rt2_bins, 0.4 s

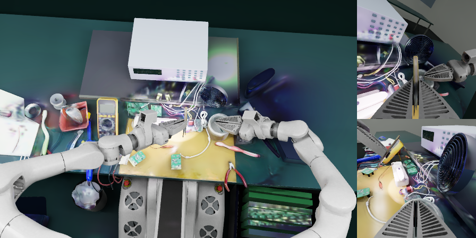R 588 -182 94, 30 79 -53, 93 -36 -1, 4. L 548 -33 166, 52 -72 -46, -52 -70 50, 10. Camera 58 -17 1316, 40 0 -92, 5 -100 2

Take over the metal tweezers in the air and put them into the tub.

0 128 128 128 128 128 128 188 128 128 128 128 128 128 255
